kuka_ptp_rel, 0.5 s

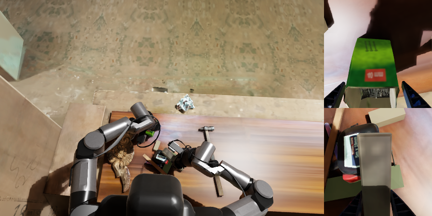R joints -35 -63 43 -123 114 -66 93, 309 -115 91, 12 41 -90, 84 -53 -13, 34. L joints -86 29 -80 -62 -96 -64 57, 497 28 83, 15 -11 -98, 35 94 -5, 71. Camera 53 -37 1326, 41 1 -91, 6 -100 2

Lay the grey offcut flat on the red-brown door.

R: PTP_REL {A1 -1.57, A2 -4.47, A3 -3.97, A4 -4.07, A5 -5.84, A6 -2.28, A7 1.36}
R: GRIP(0.0)
L: GRIP(71.5)
